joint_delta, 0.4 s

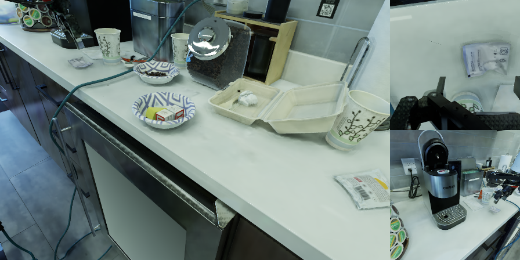R joints 2 4 11 -135 -10 151 27, 541 120 77, 20 -2 -98, 10 100 0, 85. Camera 218 -685 302, 64 52 -57, 67 -74 7

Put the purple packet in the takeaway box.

R500493500491498503502501
